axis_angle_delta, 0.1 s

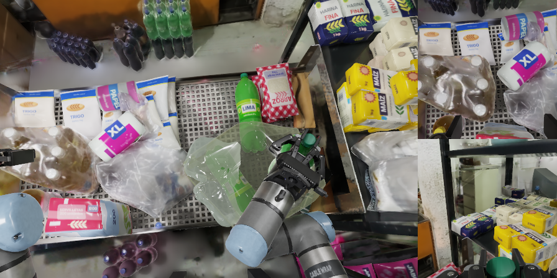R 550 -205 469, 77 -60 -21, -62 -79 0, 31. L 524 481 494, 34 0 -94, 1 -100 0, 87. Camera 365 46 1082, 29 -1 -96, -3 -100 0

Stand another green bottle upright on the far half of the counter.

right position: 7.8 9.2 0.2; rotation: 0.04 0.03 1.00 14.0; gripper: 0.0
left position: 0.0 0.0 0.0; rotation: 0.62 0.52 -0.58 0.1
